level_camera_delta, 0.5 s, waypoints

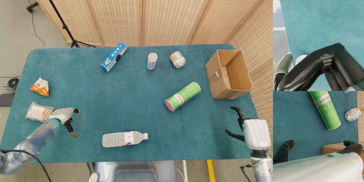R 382 618 118, -39 72 57, 3 -61 79, 96, tips -1 76 138, -6 155 140, -18 81 92, -32 81 77, -46 84 65. L -295 706 111, 41 86 -30, -13 39 91, 98, tips 9 68 139, 20 157 146, 26 73 91, 37 79 72, 53 79 64. Camera 798, -1 93 37, 100 1 0

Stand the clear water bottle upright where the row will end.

L705483472501516530500
